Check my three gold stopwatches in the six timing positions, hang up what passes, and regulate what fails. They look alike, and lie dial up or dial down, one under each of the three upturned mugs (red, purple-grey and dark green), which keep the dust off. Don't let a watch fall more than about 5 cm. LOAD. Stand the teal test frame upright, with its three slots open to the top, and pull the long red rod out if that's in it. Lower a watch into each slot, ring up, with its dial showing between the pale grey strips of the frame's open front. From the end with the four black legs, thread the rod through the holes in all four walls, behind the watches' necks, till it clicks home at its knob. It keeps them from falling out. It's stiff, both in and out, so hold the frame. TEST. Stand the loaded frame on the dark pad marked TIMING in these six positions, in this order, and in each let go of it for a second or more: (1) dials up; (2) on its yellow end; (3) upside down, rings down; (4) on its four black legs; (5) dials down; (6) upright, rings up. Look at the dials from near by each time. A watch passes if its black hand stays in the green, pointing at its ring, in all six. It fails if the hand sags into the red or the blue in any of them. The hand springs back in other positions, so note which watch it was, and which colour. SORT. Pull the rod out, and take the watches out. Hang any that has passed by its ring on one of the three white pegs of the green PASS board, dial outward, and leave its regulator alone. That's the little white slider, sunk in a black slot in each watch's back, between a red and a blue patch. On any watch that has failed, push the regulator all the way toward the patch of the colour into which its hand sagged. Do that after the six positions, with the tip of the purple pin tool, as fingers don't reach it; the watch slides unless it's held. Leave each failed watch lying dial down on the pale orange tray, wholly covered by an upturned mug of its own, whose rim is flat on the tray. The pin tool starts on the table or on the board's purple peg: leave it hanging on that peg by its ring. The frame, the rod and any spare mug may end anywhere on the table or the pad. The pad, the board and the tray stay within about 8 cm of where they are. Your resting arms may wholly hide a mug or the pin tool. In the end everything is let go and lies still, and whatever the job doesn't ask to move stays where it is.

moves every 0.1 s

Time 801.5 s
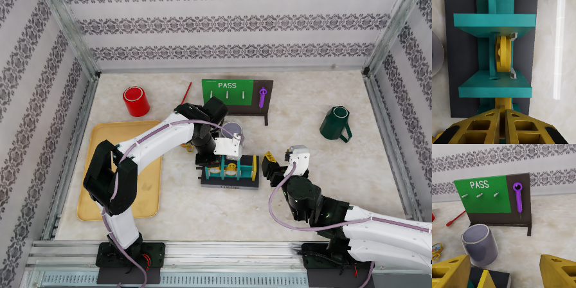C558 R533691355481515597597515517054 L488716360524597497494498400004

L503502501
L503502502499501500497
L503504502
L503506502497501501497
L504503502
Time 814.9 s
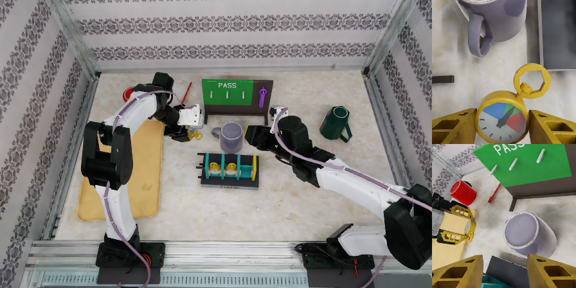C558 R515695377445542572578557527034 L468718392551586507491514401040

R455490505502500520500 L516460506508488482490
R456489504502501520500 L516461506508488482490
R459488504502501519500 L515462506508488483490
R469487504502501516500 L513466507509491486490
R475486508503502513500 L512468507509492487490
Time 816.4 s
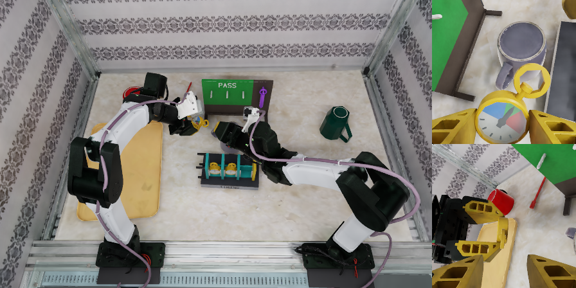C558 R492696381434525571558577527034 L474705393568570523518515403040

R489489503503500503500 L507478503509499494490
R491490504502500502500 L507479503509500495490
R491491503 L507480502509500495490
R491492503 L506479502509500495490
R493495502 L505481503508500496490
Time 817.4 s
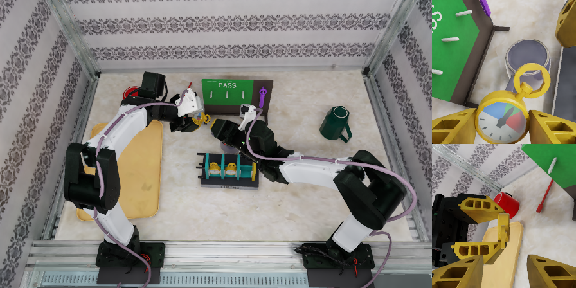C558 R490693382434523572557577528034 L475700393571564529520522404040

hold
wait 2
R496500503
R493500507501500500500
R490502510
R491504510
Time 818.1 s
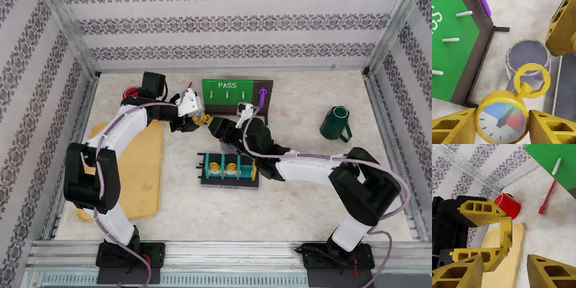C558 R487694385434522572557577528034 L476700393571564529520522404039

R493502508
R494501507
R495499507
R495501507
R496501506
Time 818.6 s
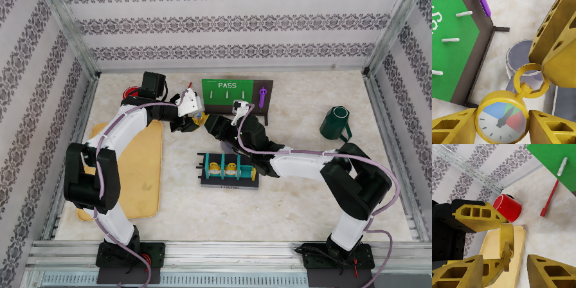C558 R485694387434522572557577528034 L476700393571564529520522404039

R496502506
R496501506
R498501504
R500501503
hold
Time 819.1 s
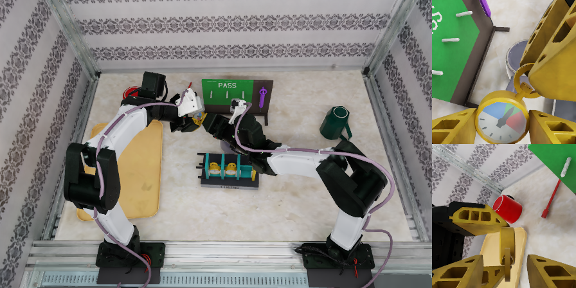C558 R483695389434522572557577528034 L476700393571564529520522404039

hold
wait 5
R500500500501500499466
R500500500500500499466
R500500500500500499489
hold
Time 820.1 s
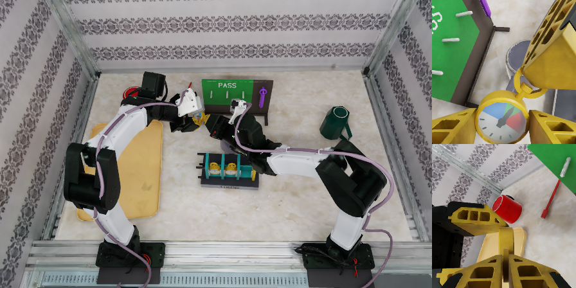C558 R483695389434522572557577528003 L476700393571564529520522404040

hold
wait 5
L499501500500500501515
L499501500500500501515
L499501500500500500511
R501504499
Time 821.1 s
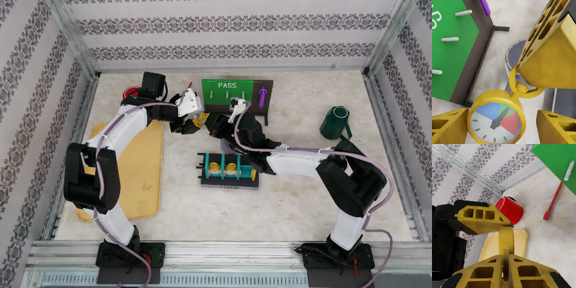C558 R483694389434521572556577529003 L475700393571564529520521404053

R502505498
R502505499
R506503494501495494497 L489491496502498500500
R510502489503490488497 L478481492505495499500
R509501487503490489497 L479481492505495499500
R513494484504487487497 L474488499503489499500
R514491479505484486497 L473499504500484498500
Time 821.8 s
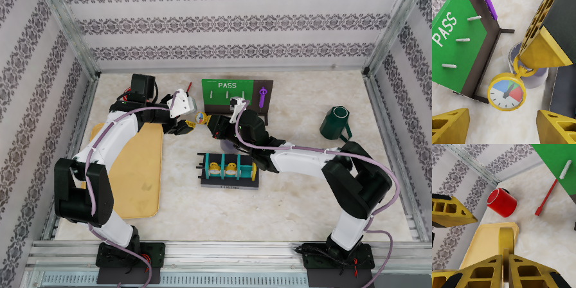C558 R485695388432528567563568536003 L470694389570562536525525407053

R516492476505481483497 L472514509496478497500
R516494474505480481497 L473516517496474496500
R515497473505479480497 L476513525498473496500
R514497473505478480497 L476512529499472496500
R514493474506477480497 L476512533500470496478
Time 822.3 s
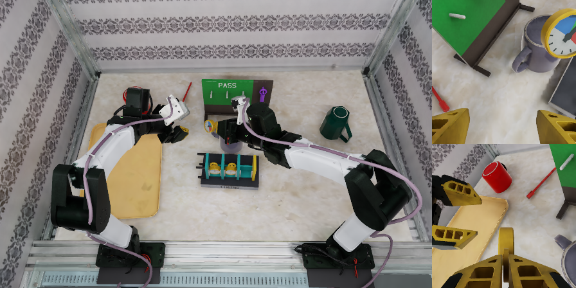C558 R491694382428542555569550553003 L462704390560565546549515414048

R514489475506477481497 L475513535500469495478
R515488474506477482497 L477516542500469495489
R515491473506478482497 L478520548499470495500
R512494477504483487497 L482517541499476496500
R511495478503484488497 L484521542499478497500
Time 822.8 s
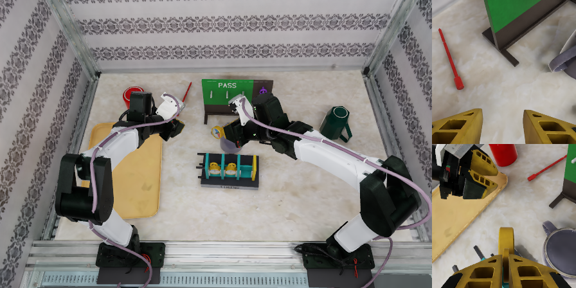C558 R496693376428556542565530570003 L456712399547566558572508432032

R512494479503485489497 L486518545501478497500
R511491481503485490497 L488518548501479497500
R512490481504485490497 L489518552502478497500
R513490480504484489497 L489513557503478497500
R513491480503485490497 L491509555505479497500
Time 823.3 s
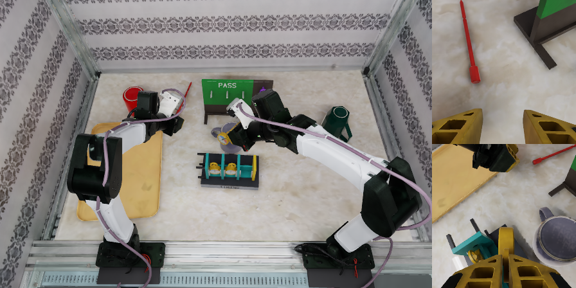C558 R500694372433566534557516581003 L452724410535570562586503449032

R513492479503485490497 L491513554504479497500
R514494478503485489497 L491516553503478497500
R513494478503486490497 L491516551503479497500
R515494478503485488497 L493509539504484498500
R517495477504483485497 L494501527505488498500
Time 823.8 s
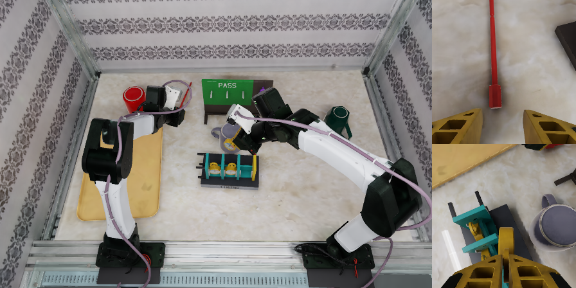C558 R504695368439574526544504590003 L450731422525572565594500465032

R519496476505482483497 L496496521506492499500
R521500475505481481497 L497495520506494499500
R523504474504482480497 L498495519506495499500
R521504474504482481497 L499495519506496500500
R517503477502486485497 L499497516505497500500
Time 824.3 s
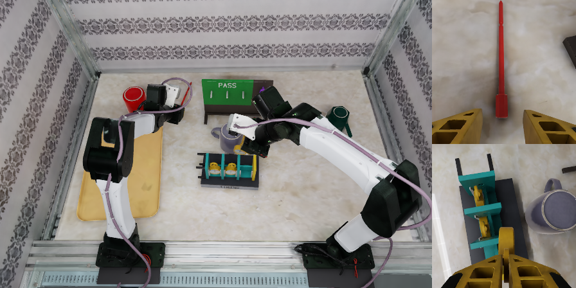C558 R509695363451585521524490597003 L450730425522569569595500469032

R514504481501488487497 L499499510503498500500
R512504484500491489497 L499500504
R510504485499492490497
R509506486498493491497
R507506487498494493497
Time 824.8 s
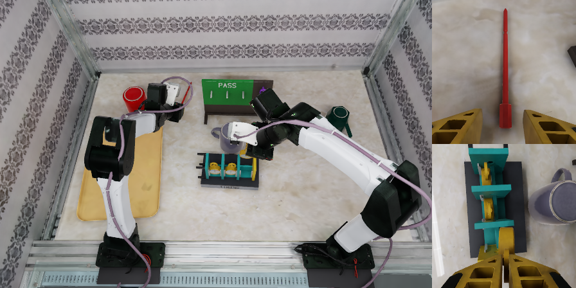C558 R513696360459589519512484598003 L449730427521568570596500471032

R505508489496496494497
R503510490495497495497
R502509491495498496497
R502507491495499497497
R502505491496499497497
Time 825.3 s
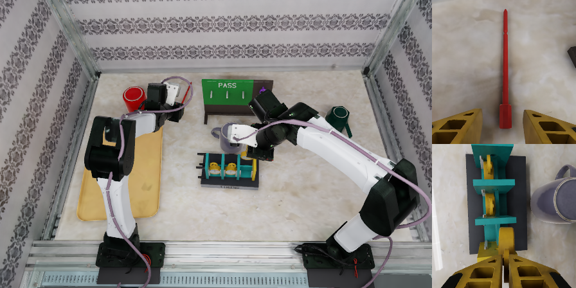C558 R513698360461590518510484598003 L449730427521568570596500471032

R502504491496499497497
R502504491496499498497
R502504491496499498497
R501503492496500498497
R501503493497500499497
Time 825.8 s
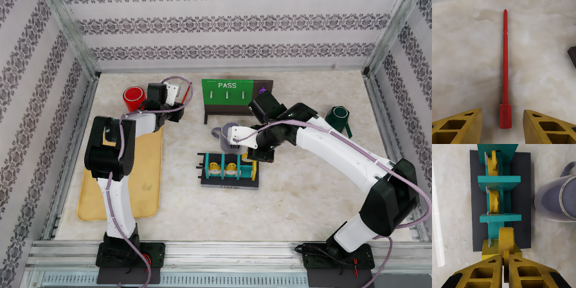C558 R513699358463591516509486599003 L449730427521568570596500471032

R500502496
hold
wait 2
R498504498497501500497
R496509498496501499497
R496514498495501498497
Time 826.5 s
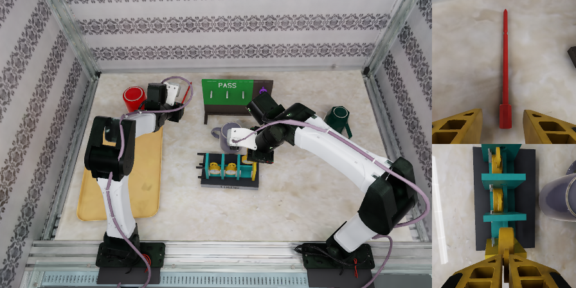C558 R513701358464592514508488599003 L449730427521568570596500471032

R495516499494501497497
R496514499495501498497
R497509499497501499497
R498506500498500499497
R498506500
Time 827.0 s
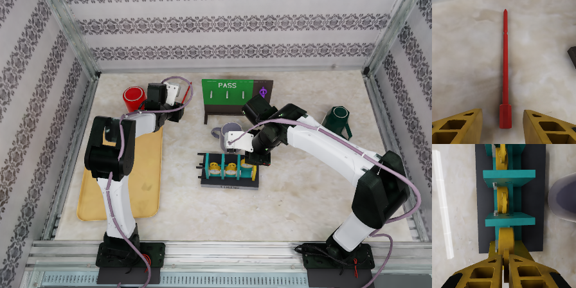C558 R512705357467594510508493599003 L449730427521568570596500471032

R498509500497500498497
R498510501497500498497
R498510501497500498497
R498506501
R498501501
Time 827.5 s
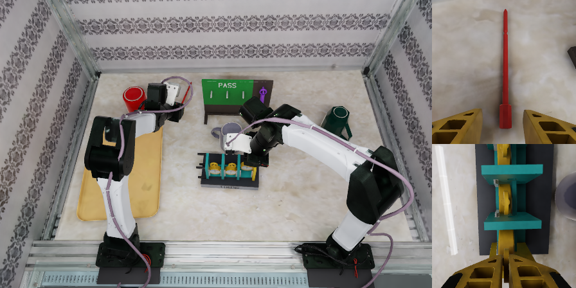C558 R512709358470595506508496600003 L449730427521568570596500471032

R498499501
R498499501
R498499501
R498499501
R498499502
R498500501
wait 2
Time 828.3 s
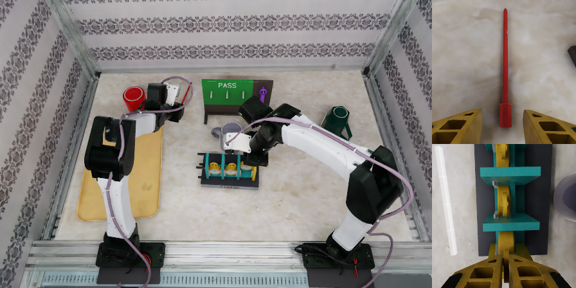C558 R512708358469595506508496600003 L449730427521568570596500471032

hold
hold
R501501499
R501501499
R501501499
R501501499
R501501499
R501501499
R501501499
R501501499
R501501499
hold
R501501499
R501501499
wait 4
R501503500
R500505501499500499497
R500507501499499499497
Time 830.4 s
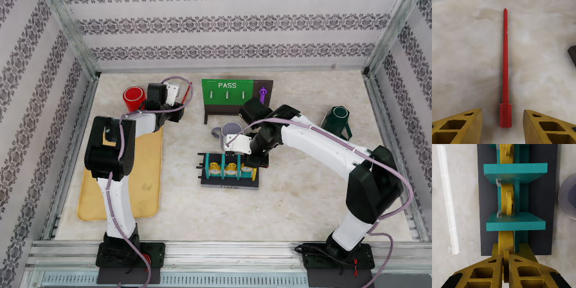C558 R512709357470595505508497600004 L449730427521568570596500471032

R499509503498499498497
R498514504497499497497
R498517504496498496497
R498514504497498497497
R497509505498498498497
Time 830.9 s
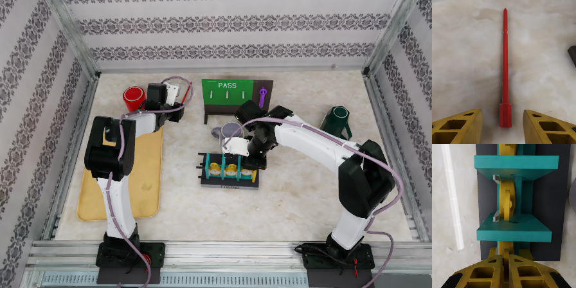C558 R512715357474596500507502600004 L449730427521568570596500471032

R497506505
R497506506499498499497
R496507506499497498497
R496507506500497498497
R496503506501497499497
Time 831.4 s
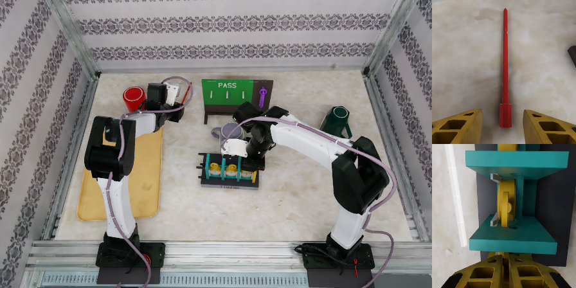C558 R512718357475597498507504600003 L449730427521568570596500471032

R498502506
R498502507
R498502506
R498502506
R498502506
R498502506
R499502505
R499502504
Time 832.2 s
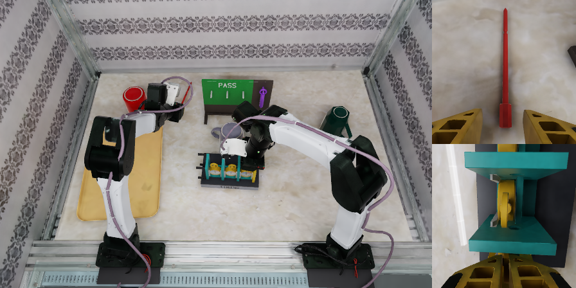C558 R511718357476597497506505600003 L449730427521568570596500471032

R499502503
R499502503
R500502503
R500502503
R500502503
R499502503
R500502503
R500502502
R500502502
R499502502
R500502502501500500517 L501508501499500500500
